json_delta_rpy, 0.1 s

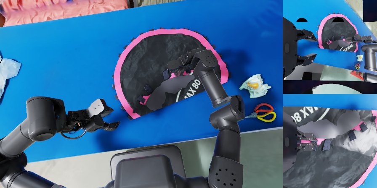R 591 -283 30, 4 15 -99, 97 22 8, 9. L 314 111 258, 18 -45 -88, -94 -35 -1, 59. Camera 151 -26 1076, 30 -1 -95, -13 -99 -3

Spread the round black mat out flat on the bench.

{"right": {"position": {"x": -1.0, "y": 0.0, "z": 6.4}, "rotation": {"roll": 0.0, "pitch": 0.2, "yaw": 0.0}, "grip": 0.00}, "left": {"grip": 0.56}}
